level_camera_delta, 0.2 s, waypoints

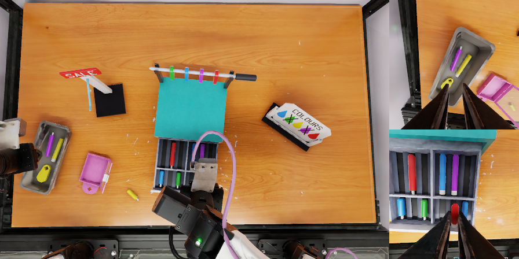R 29 665 -93, 4 95 31, 100 -2 -8, 10. L -423 662 -17, -4 99 10, 98 2 19, 21. Camera 755, 2 100 8, 100 -2 0

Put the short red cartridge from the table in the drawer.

R497514497500501500496 L497515525490536499499
